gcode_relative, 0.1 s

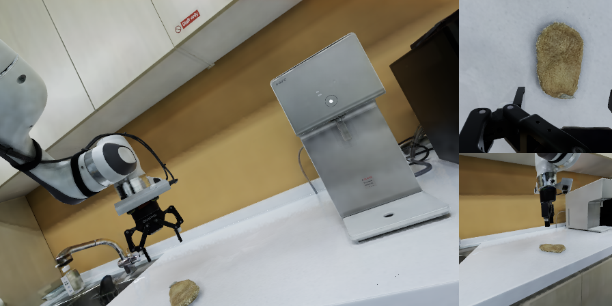R 523 192 128, 1 -2 -100, -71 70 -2, 88. Camera 38 -295 271, 93 37 3, 34 -83 -45

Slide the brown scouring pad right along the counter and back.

G91 G1 X0.0 Y0.0 Z0.0 A0.0 B0.0 C0.0 S88.2
